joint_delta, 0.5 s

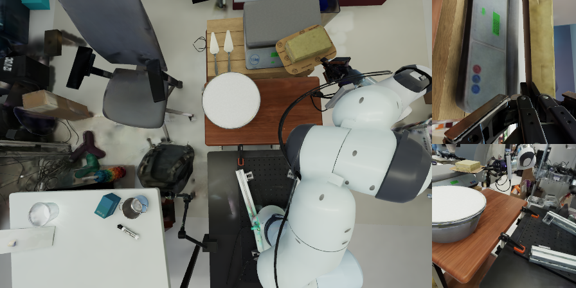R joints 8 55 -49 -104 125 88 -41, 707 -201 151, 78 57 -24, 23 9 97, 6. Camera 298 204 844, 8 8 -99, 0 -100 -8

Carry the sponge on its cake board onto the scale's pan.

R558497536555609667538494
